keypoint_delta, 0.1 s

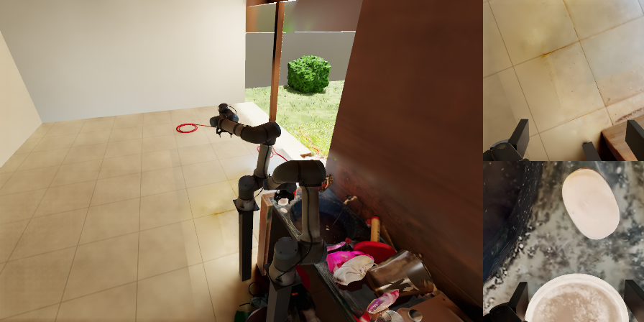R 320 1211 1394, 0 100 1, -100 0 -8, 87. L -138 865 1862, 0 96 27, 100 1 -5, 88. Camera 1208, 0 51 86, 100 0 0

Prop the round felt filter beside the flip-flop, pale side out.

R499502509505500500496500499 L500500500500500500500500500
